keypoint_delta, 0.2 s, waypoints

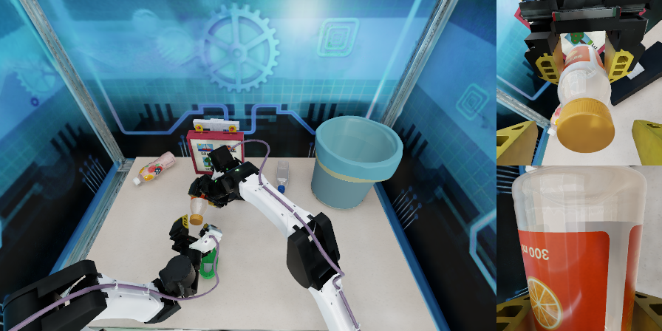R -165 632 462, -68 71 18, 72 69 -2, 53. L -168 631 370, -3 1 100, 69 72 2, 70. Camera 807, -1 72 69, 100 1 0

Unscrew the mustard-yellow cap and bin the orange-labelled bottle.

R500500500528527500471473501 L501499501500497499505504500
